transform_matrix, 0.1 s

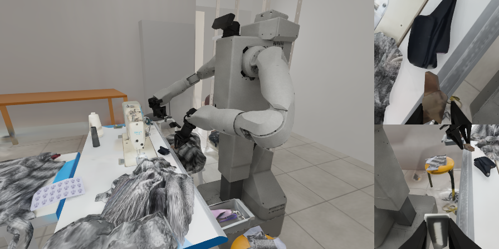R 405 -304 125, -26 91 -32, 96 23 -14, 22. L 419 49 61, 40 -21 -89, -79 -58 -21, 28. Camera 684 955 537, -32 -88 -34, -94 34 0
right matrix: 0.057 0.964 -0.260 0.405 0.342 0.225 0.912 -0.304 0.938 -0.141 -0.317 0.125; gripper: 0.022
left matrix: 0.475 -0.785 0.397 0.419 -0.784 -0.582 -0.214 0.049 0.399 -0.210 -0.892 0.061; gripper: 0.028

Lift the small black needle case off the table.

right matrix: 0.095 0.959 -0.268 0.402 0.281 0.232 0.931 -0.297 0.955 -0.163 -0.247 0.129; gripper: 0.000
left matrix: 0.422 -0.812 0.403 0.434 -0.809 -0.538 -0.238 0.019 0.410 -0.225 -0.884 0.064; gripper: 0.000
